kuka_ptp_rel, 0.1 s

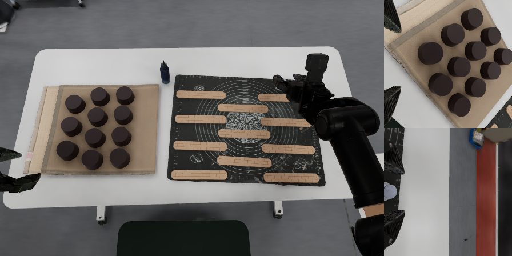R joints -31 -36 25 -73 -48 34 -9, 667 -359 67, 79 2 -61, 2 -100 0, 55. L joints -51 106 -77 -120 63 24 -21, 338 417 132, 38 -32 -86, -64 -77 0, 79. Camera 152 -1 854, 38 -3 -93, -2 -100 2

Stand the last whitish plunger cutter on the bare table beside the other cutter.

R: PTP_REL {A1 0.04, A2 0.46, A3 0.34, A4 1.20, A5 0.56, A6 -1.05, A7 0.50}
R: GRIP(55.9)
L: PTP_REL {A1 -0.04, A2 -1.61, A3 0.31, A4 0.87, A5 0.02, A6 0.80, A7 0.52}
L: GRIP(79.7)
